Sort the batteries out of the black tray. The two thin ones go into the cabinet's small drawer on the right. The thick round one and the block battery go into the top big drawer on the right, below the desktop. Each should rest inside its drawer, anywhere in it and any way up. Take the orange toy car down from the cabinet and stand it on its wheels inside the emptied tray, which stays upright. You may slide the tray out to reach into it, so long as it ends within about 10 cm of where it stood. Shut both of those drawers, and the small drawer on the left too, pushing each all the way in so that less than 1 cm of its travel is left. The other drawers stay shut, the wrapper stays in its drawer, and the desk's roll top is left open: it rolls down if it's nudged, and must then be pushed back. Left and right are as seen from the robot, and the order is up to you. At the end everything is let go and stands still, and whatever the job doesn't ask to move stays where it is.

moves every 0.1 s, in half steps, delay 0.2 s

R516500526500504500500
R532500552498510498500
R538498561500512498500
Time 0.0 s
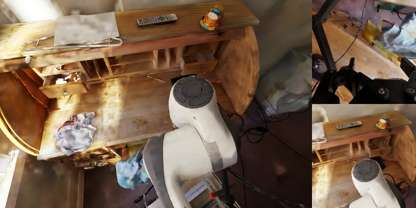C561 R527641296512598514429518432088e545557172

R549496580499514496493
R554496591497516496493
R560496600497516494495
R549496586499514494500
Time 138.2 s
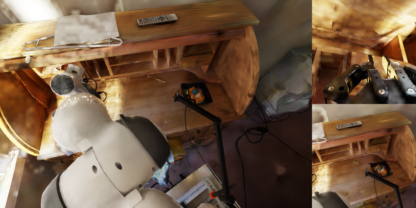C561 R393663365464578552418500443030e483570253

R549484424487498492523
R542490433489498494540
R537494440489498494531
R534494444489498494523
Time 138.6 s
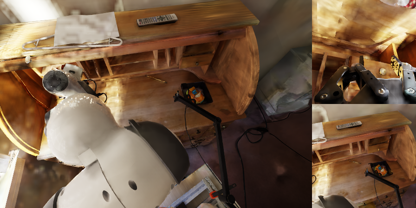C561 R398659356467582547418500442065e489563248

R533492449491500495514
R531490451491500495505
R531490453491500497500
R529492453491500497500
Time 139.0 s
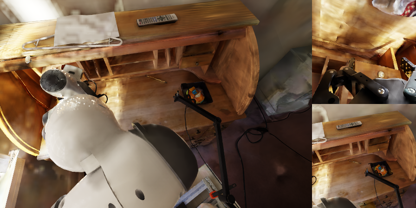C561 R401659353469584544419501442088e491561245

R527492453491498497500
R524494458493498497500
R521496462494500499500
R519498467
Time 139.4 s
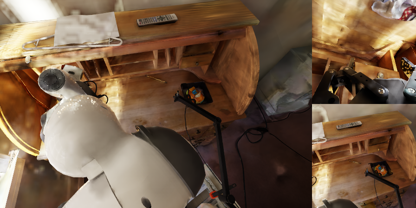C561 R402658350470586543419501442088e492559244

R518500471
R518500471
R518500471
R514498474
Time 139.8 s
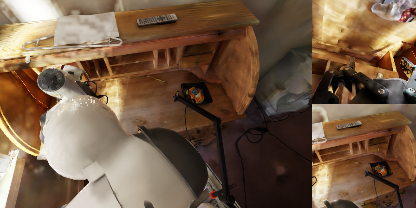C561 R403658349471586542419501442088e493559243

R511496480
R506496489
R501500496
hold
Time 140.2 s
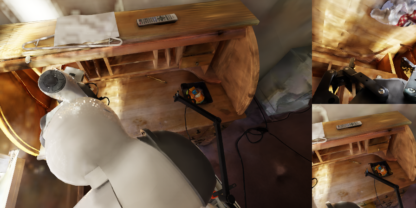C561 R405657346471587541418500442088e495557242

R497504505
R495502505
R495502505
R495502505
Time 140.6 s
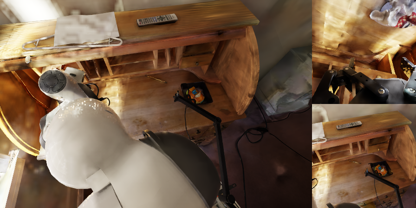C561 R405657346471587540419499442088e495557241

R495502505
R495502505
R495502505
R495502505
R495502505
R495500507
R495500507
R497498505
hold
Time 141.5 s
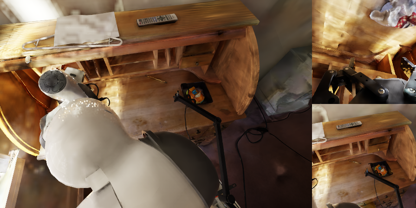C561 R405657346471587540419500442088e495557241

hold
hold
hold
hold
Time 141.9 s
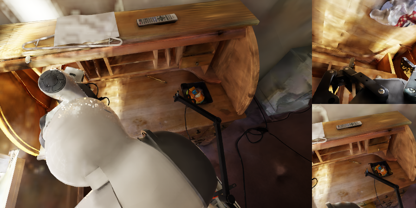C561 R404657346471587540419500442088e495557242

hold
hold
hold
hold
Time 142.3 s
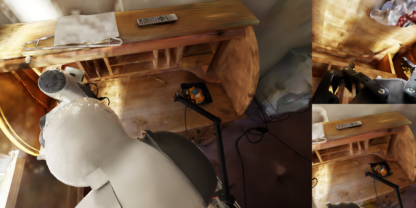C561 R404657346471587540419500442088e495557242

hold
hold
hold
hold
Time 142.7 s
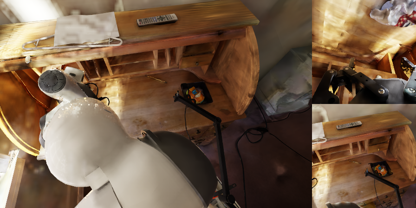C561 R404657346471587540419500442088e495557242

hold
hold
hold
hold
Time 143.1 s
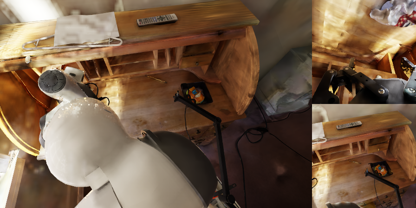C561 R404657346471587540419500442088e495557242

done
